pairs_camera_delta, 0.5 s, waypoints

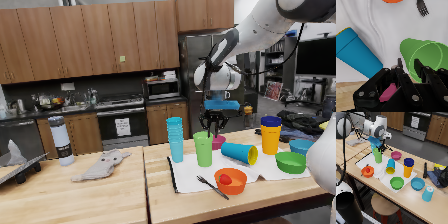R 205 107 886, 0 97 23, -100 0 0, 31. Camera 494, -10 -96 -25

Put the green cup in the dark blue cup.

position x=+1 y=+7 z=+3 rotation rx=+1.5 ry=-0.7 rz=-0.1 grip=-31
